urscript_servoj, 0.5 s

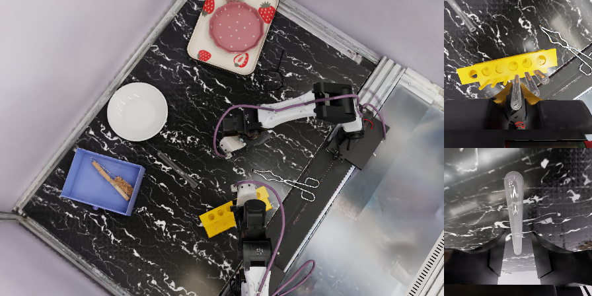R joints 39 113 73 -50 0 -33, 260 -121 16, 0 0 -100, 95 -31 0, 46. L joints -55 53 45 -48 -8 -11, 144 138 149, 44 -38 -81, -65 -76 0, 14. Camera 162 221 1494, 11 -15 -98, -82 -58 0
servoj([0.6727, 1.9726, 1.2691, -0.8756, 0.0007, -0.5843]) # right
rq_move(120) # right
servoj([-0.9550, 0.9168, 0.7884, -0.8371, -0.1388, -0.1895]) # left
rq_move(212) # left

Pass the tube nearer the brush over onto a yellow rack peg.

rq_move(130) # right
servoj([-0.9564, 0.8884, 0.6657, -0.7254, -0.1415, -0.1908]) # left
rq_move(253) # left
